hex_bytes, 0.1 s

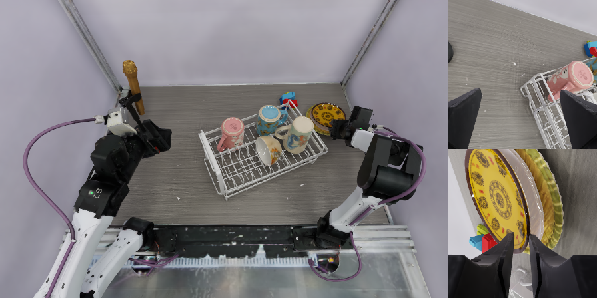R 441 792 556, 25 70 67, -6 70 -71, 19. L -224 568 377, 14 25 96, 92 -39 -3, 89. Camera 856, -2 87 49, 100 2 0

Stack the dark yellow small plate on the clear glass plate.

8048087E67468077CDC6F800800800800800800000
